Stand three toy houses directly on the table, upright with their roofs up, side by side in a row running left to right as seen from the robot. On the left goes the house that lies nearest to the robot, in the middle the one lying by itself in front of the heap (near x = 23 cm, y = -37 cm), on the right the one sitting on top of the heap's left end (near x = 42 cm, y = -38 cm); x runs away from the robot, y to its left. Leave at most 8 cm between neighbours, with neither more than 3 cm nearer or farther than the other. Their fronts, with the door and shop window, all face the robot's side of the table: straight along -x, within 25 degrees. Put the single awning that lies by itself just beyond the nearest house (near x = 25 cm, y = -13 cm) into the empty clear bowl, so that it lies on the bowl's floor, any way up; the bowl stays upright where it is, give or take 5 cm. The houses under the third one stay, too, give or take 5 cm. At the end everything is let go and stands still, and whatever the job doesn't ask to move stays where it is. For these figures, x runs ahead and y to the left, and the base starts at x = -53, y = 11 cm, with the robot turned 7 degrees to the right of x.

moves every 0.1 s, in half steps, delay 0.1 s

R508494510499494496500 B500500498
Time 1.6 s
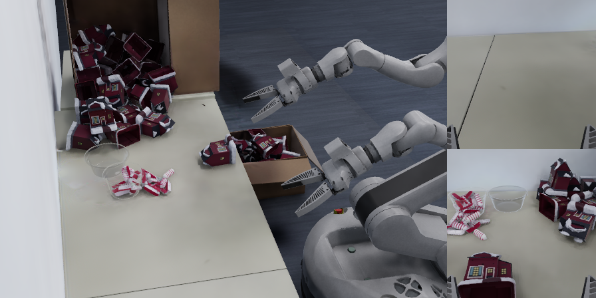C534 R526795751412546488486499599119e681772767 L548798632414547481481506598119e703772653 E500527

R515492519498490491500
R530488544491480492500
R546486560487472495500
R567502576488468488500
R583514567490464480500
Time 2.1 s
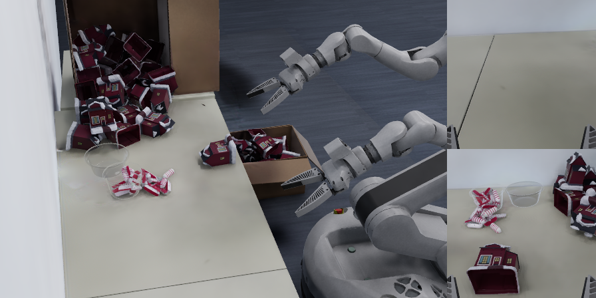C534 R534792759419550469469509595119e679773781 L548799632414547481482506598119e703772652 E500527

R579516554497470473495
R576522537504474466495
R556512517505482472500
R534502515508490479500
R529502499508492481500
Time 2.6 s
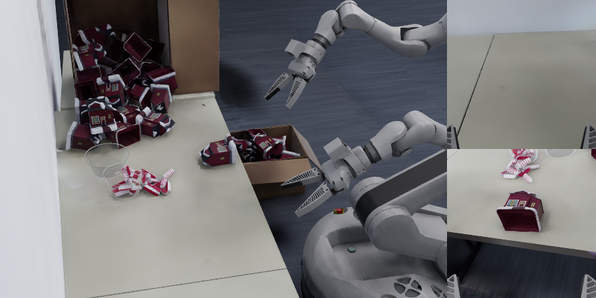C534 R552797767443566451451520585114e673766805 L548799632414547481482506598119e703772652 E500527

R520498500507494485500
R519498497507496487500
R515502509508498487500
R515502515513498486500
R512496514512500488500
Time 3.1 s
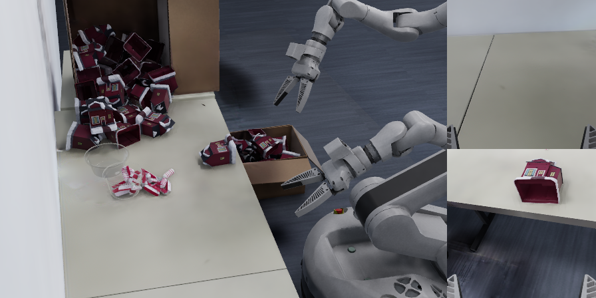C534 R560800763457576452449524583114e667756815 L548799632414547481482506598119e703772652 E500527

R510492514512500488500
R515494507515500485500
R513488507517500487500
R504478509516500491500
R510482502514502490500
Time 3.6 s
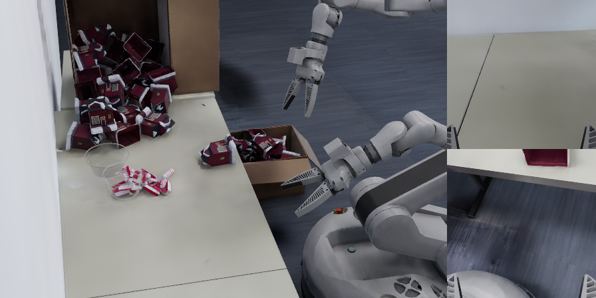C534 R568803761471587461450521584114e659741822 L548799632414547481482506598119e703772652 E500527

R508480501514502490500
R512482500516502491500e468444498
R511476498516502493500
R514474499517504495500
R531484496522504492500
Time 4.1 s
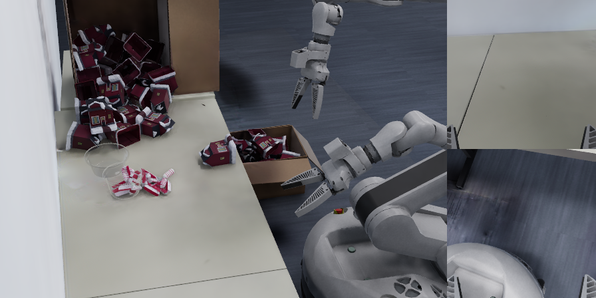C534 R575803760481595474453514587114e652729822 L548799632414547481482506598119e703772652 E500527

R542486504523508494500
R541478510522510500500e503446529
R537478521518512501500e510436543
R520464526511512506500
R508474520507508503500
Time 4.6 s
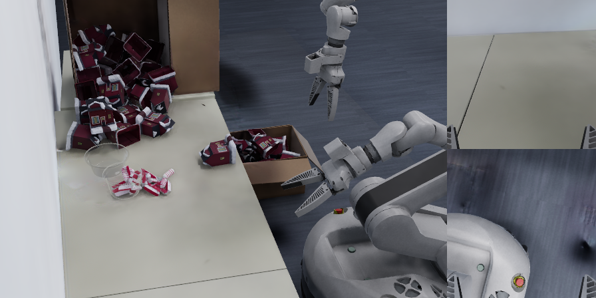C534 R589803763487599495460500592114e651720824 L548799632414547481482506598119e703772652 E500527

R500482510504504499500e492458500
R491486502
R489484494
R497492495
R499496496
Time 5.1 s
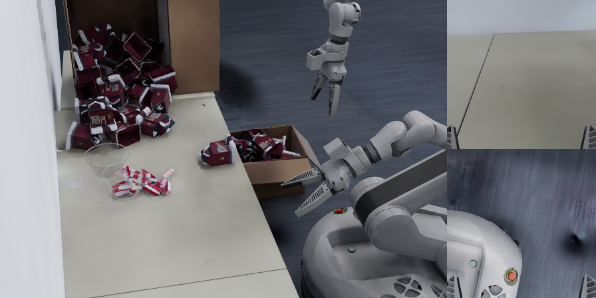C534 R590801765487599498462496593114e651713827 L548799632414547481482506598119e703772652 E500527

R499496496
R499496496
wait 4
B505501499
B509503498
B514504497
B518505497
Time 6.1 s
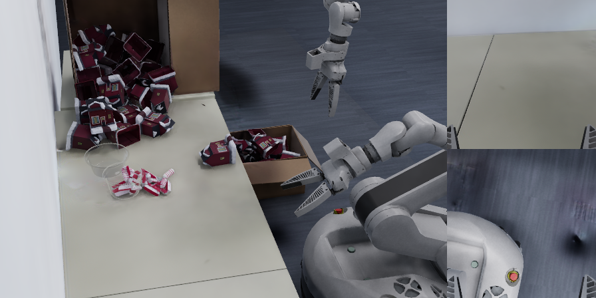C534 R589800765487599498463497593114e650713826 L547799632414547481482506598119e702772652 E500527

B520506497
B521507497
B521507497
B521507497
B521507497
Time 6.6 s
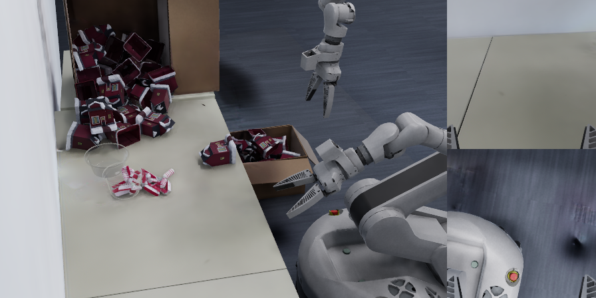C534 R584800763487599498463497593114e646713824 L541799630414547482483506598119e697772649 E500527

B521507497
B520507497
B520507497
B520507497
B521506497
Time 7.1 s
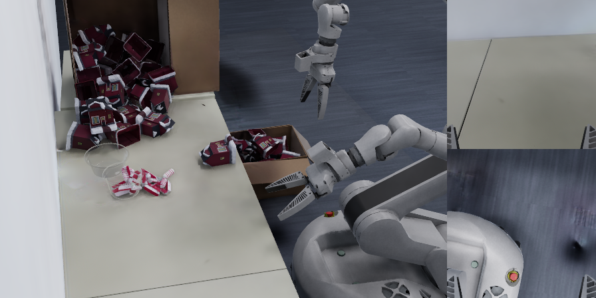C534 R579800761487599498464497593114e641713821 L535799628413547483483506598119e691772646 E500527

B521506497
B521506497
B521507497
B521507497
B521507497
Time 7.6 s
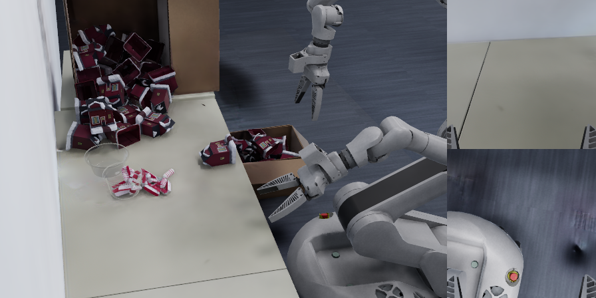C534 R574800758487599498465497593114e637713819 L529799626413547483484506599119e685772643 E500527

B521507497
B521507497
B521507497
B521507497
B521507497
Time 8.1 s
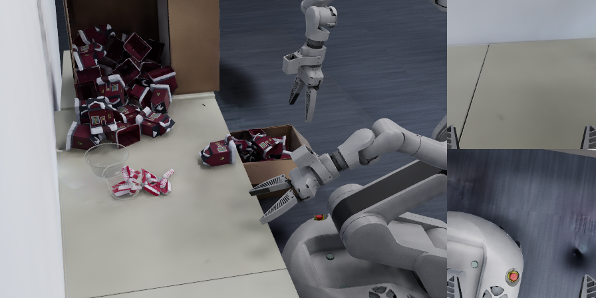C534 R569800756487599498465497594114e632713816 L523799624413547484485506599119e679772640 E500527

B521507497
B521507497
B521507497
B521507497
B521507497
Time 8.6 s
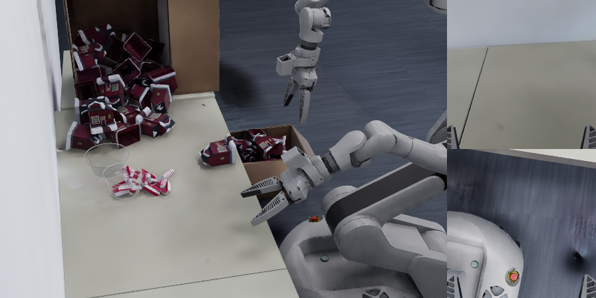C534 R563800754487599498466497594114e627713813 L517799623413547484485506599119e673772637 E500527

B520507497
B520507497
B520507497
B521506497
B521506497
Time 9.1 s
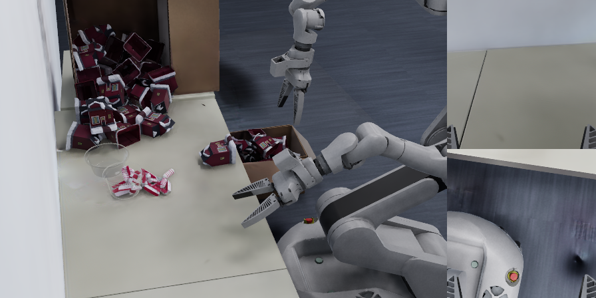C534 R558800752487599498467497594114e622713811 L511799621413547485486506599119e667772634 E500527

B521506497
B521507497
B521507497
B521507497
B521507497
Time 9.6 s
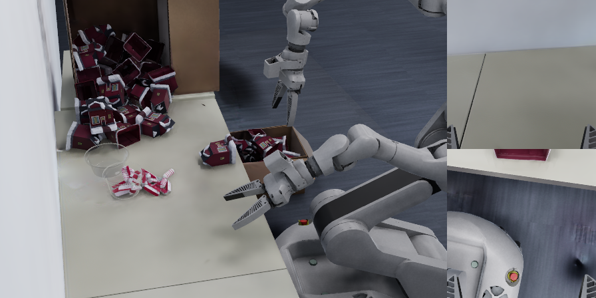C534 R553800750487599499467497594114e617713808 L504799619413547486487506599119e660772632 E500527

B521507497
B521507497
B521507497
B521507497
B520507497
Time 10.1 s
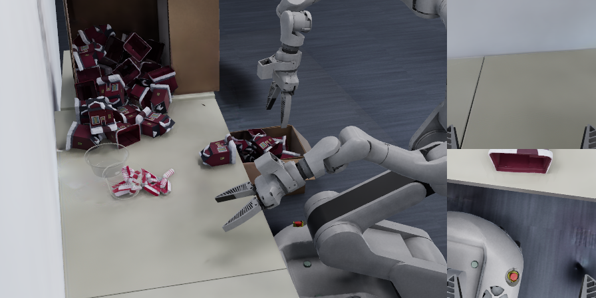C534 R548800748487599499468497595114e613713806 L498799617413547486487506599119e654772629 E500527

B520507497
B520507497
B521507497
B521507497
B521507497
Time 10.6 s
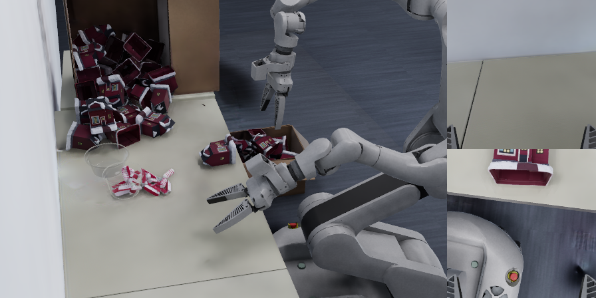C534 R543800746487599499469497595114e608713803 L492799616413547487488506599119e648772626 E500527

B521507497
B521507497
B521507497
B521507496
B521507497
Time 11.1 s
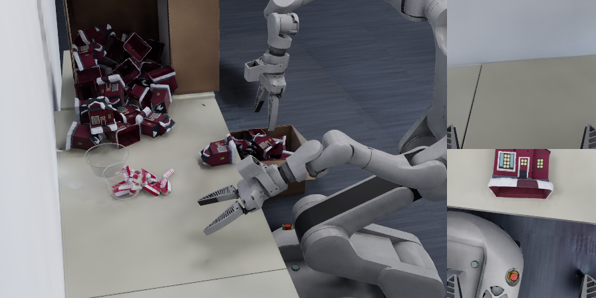C534 R537800744487599499469497595114e603713801 L486799614413547488489506599119e642772623 E500527

B521507497
B521507497
B520507497
B520507497
B520506497
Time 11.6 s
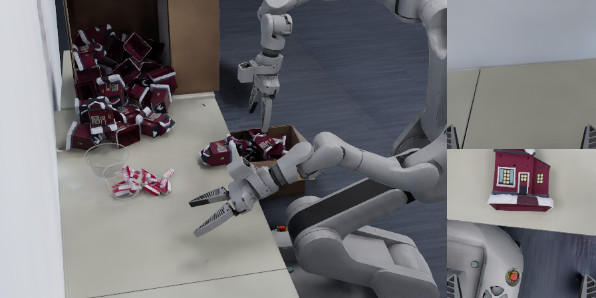C534 R532800742487599499470497595114e598713798 L480799613412547488490506599119e636772621 E500527

B521506497
B521506497
B521507497
B521507497
B521507497
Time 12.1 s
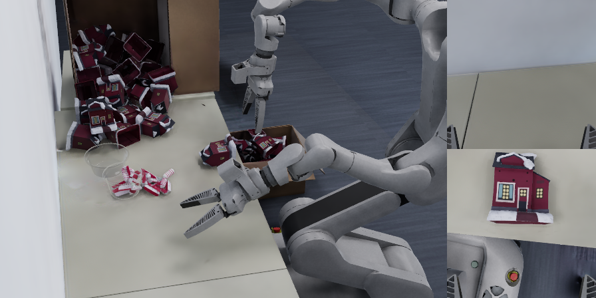C534 R527800740487599499471497596114e593713796 L473799611412547489490506599119e630772618 E500527

B521507497
B521507497
B521507497
B521507497
B521507497
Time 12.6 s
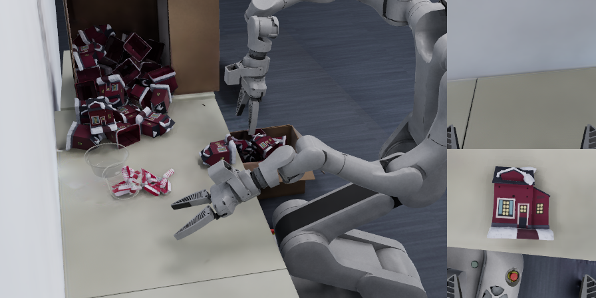C534 R521800738487599499471497596114e588713794 L467799610412547489491506599119e624772616 E500527

B521507497
B520507497
B520507497
B520507497
B521507497
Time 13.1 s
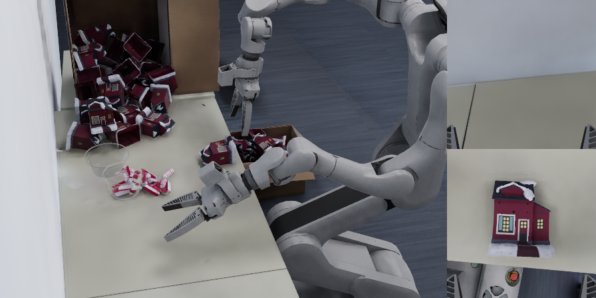C534 R516800736487599499472497596114e583713791 L461799608412547490492506599119e617772613 E500527

B521507497
B521507497
B521507497
B521507497
B521507497
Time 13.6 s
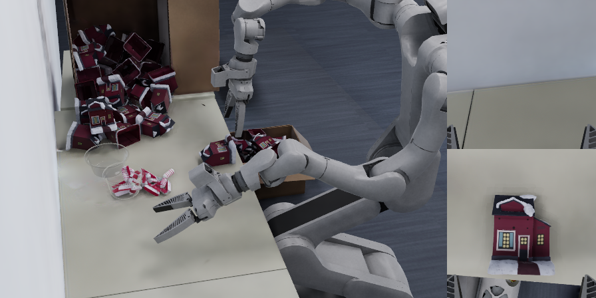C534 R511800735487599499473497596114e578713789 L455799607412547491492506600119e611772611 E500527

B521507497
B521507497
B520507497
B520507497
B520507497
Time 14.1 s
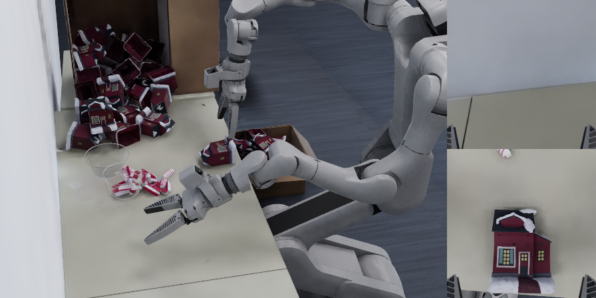C534 R505800733487599499473497596114e573713787 L448799606412547491493506600119e605772608 E500527

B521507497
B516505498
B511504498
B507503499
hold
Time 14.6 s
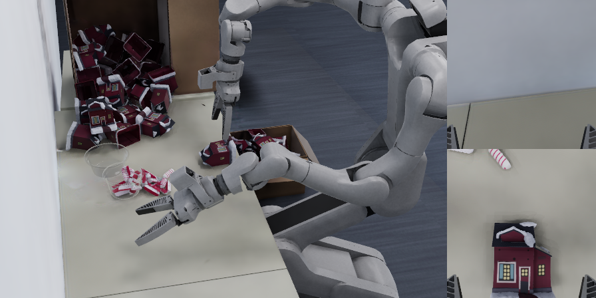C534 R501800731487599499474497597114e569713785 L443799604412547492494506600119e600772606 E500527

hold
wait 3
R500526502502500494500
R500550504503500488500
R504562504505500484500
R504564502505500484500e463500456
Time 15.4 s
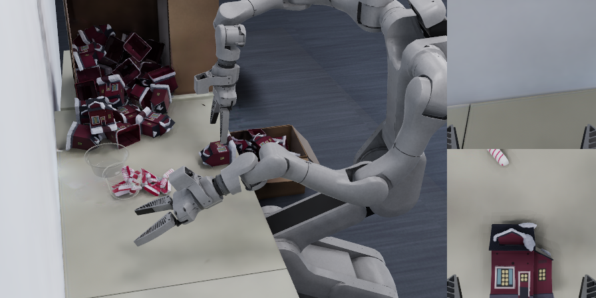C534 R500805732491600501475497597114e566714782 L443799604412547492494506600119e599772606 E500527

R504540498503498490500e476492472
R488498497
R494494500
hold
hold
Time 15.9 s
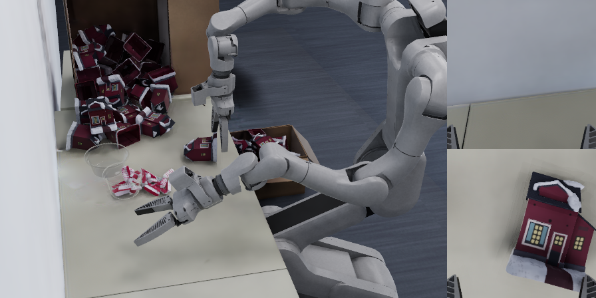C534 R500812732498600502474497597114e562714777 L443799604412547492494506600119e599772606 E500527

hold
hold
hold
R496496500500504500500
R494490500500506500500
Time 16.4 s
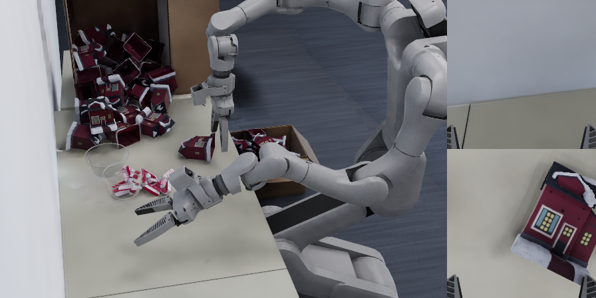C534 R500812732498600502474497597114e562714777 L443799604412547492494506600119e599772606 E500527

R478486505500516500500
R463486510498526500500e487466489
R444492526498536502500e483468483
R422486533498540504500
R440498534500536500500
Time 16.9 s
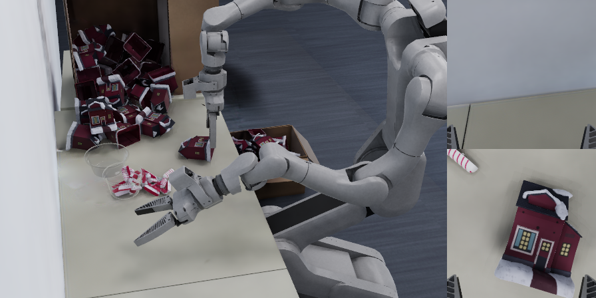C534 R491810736498600501495499600114e559709774 L443799604412547492494506600119e599772606 E500527

R460506530504532500500
R481518517504524498500e489490483
R489524509502518498500e491490485
R482502497500508502500
R494500496
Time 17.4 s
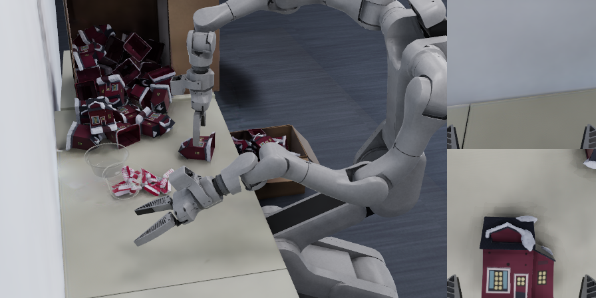C534 R483812741499600503517497598114e556709769 L443799604412547492494506600119e599772606 E500527

hold
R504502500
R504502500
R504502500
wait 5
R500514500
R500526500
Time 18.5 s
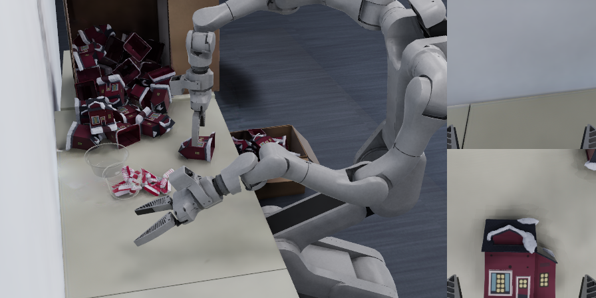C534 R483812740499600503518497598114e556709768 L443799604412547492494506600119e599772606 E500527

R502534502502502498500
R502536502
R502536500500500496500
R504536502
R506536500
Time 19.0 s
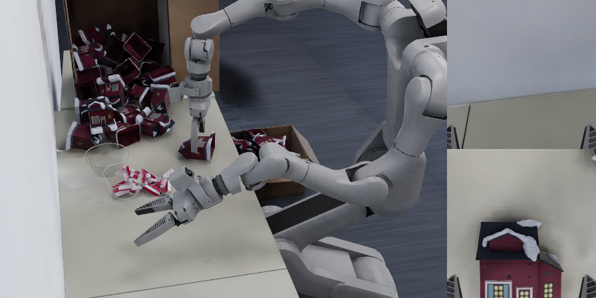C534 R483819741500600503519497598114e555713765 L443799604412547492494506600119e599772606 E500527

R504536498500500496500
R502522498
R504512498
R502504498500498500460
R502504500500498500460
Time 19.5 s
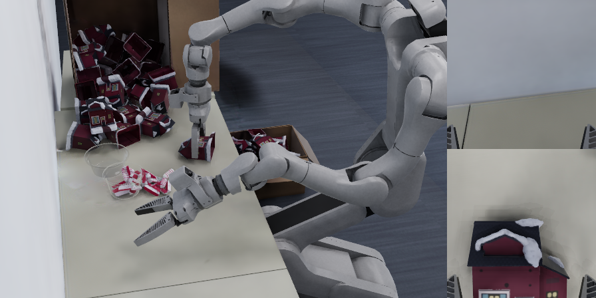C534 R483824741502600503519497598103e554717762 L443799604412547492494506600119e599772606 E500527

R502502500500500500479
R502502500500500500482
R502502500500500500482
R502502500500500500482
R502482500502498502490
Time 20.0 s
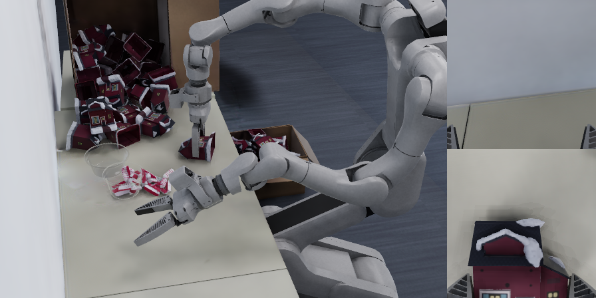C534 R483824741501600503519497598091e554716763 L443799604412547492494506600119e599772606 E500527

R500462500502498506490
R496450502501500508490
R496448506501502508490
R496468504
R496486504
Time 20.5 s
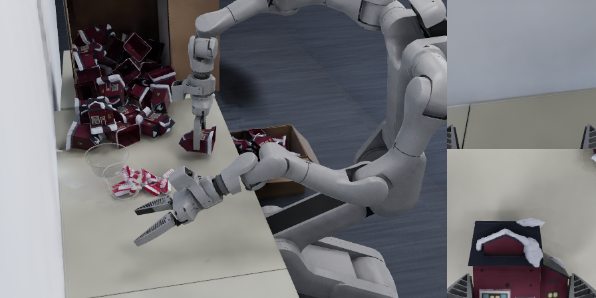C534 R484816740497600503518497598091e557710770 L443799604412547492494506600119e599772606 E500527

R500498504
hold
R500500504
R498500504
hold
hold
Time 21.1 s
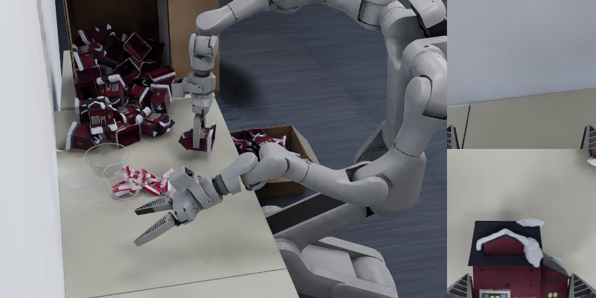C534 R484815740497600503519497598091e557709771 L443799604412547492494506600119e599772606 E500527

hold
hold
R498498500500498506505
R498496496499496510500
R491492483497494518500
R486490475496490524500
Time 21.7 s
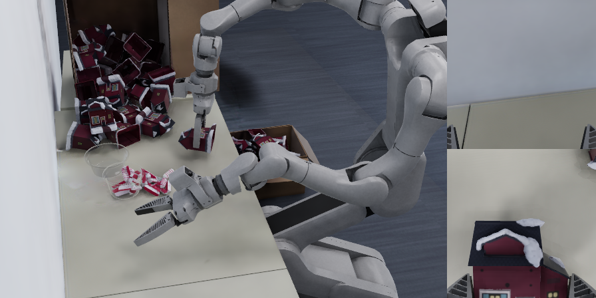C534 R483815740491600504517498599091e560708775 L443799604412547492494506600119e599772606 E500527

R481490455492488532500
R476490440490486537500e545492549
R482490435489490541500e551504549
R482486437489492545500
R494492441487494545500
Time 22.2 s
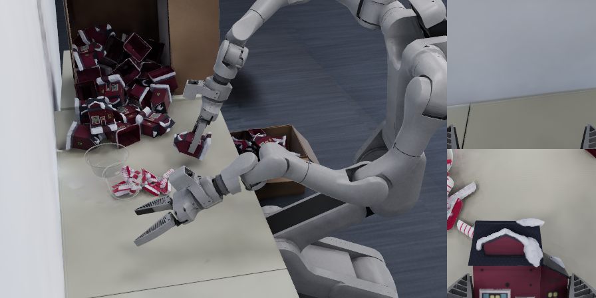C534 R478812728460591497505506600091e570708787 L443799604412547492494506600119e599772606 E500527

R509504448487496541500
R513504453485498541500
R517506457485498541500
R524508463485496541500
R526508466485496541500
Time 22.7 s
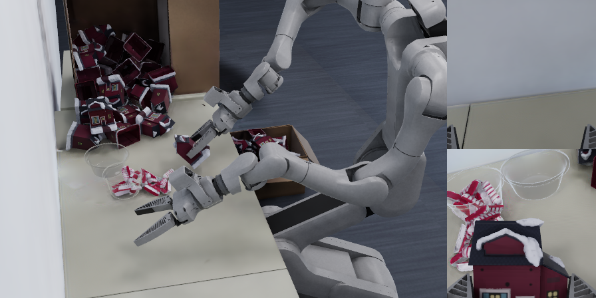C534 R477810716426566486496516599091e583719794 L443799604412547492494506600119e599772606 E500527

R532512468485496539500
R534514470485496539500
R540518472487496539500
R546520471489494539500
R550520469492494538500e537606458
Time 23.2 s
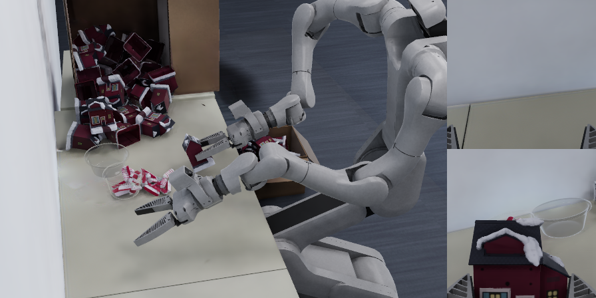C534 R483809709407529477483523596090e588737790 L443799604412547492494506600119e599772606 E500527

R554520471492494536500e555610453
R567538480498494528500
R568536478504496524500
R560526476509498519500
R562528478513500513500e566552474
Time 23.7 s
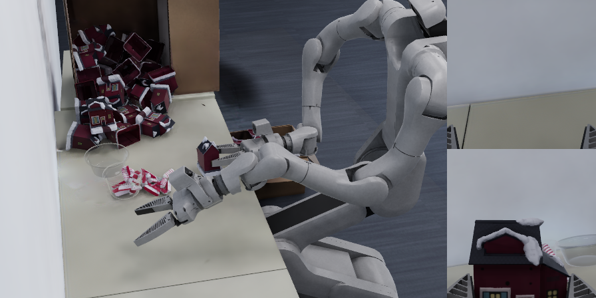C534 R494810703404499472472517594090e598759779 L443799604412547492494506600119e599772606 E500527

R551530481520504507500e573538491
R559556488524504496500
R541544493516504493500
R524532498510504495500e540512499
R514526497506502496500e536512496
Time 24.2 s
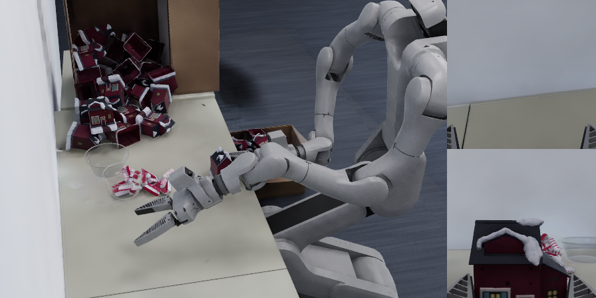C534 R503815699403498475475503597090e609766776 L443799604412547492494506600119e599772606 E500527

R516528495504498496500
R510516495
R504504496
R504500496
R504500496
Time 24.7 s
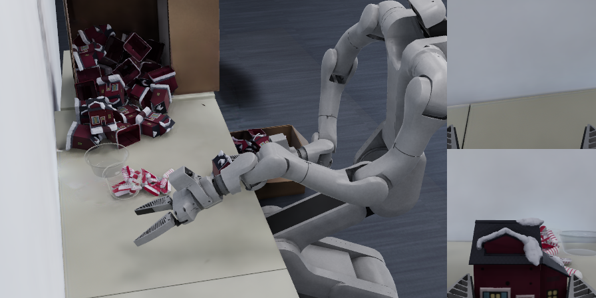C534 R505819699403500475475501597090e613767776 L443799604412547492494506600119e599772606 E500527

R504500496
R502500496
hold
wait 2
R502500500500500500524
R502500500500500500524
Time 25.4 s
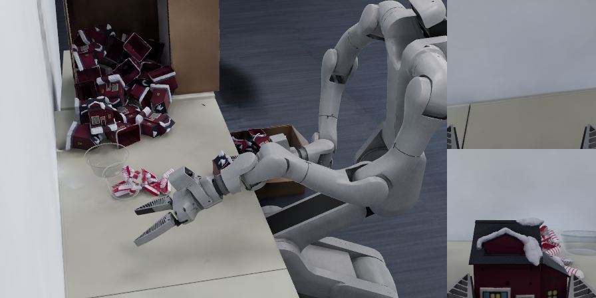C534 R505819699403500475475501597095e614767776 L443799604412547492494506600119e599772606 E500527

R502500500500500500514
Re530510496
R504492502e538504504
R522500501502498494500
R506466500505498492500
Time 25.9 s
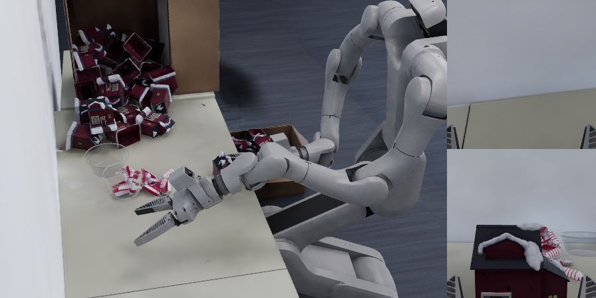C534 R506818699403501475475501597112e617767777 L443799604412547492494506600119e599772606 E500527

R498446502507498490500e523458554
R490432503509496487500e520444561
R502442498511492481500
R492430494515490479460
R478416493517490481460
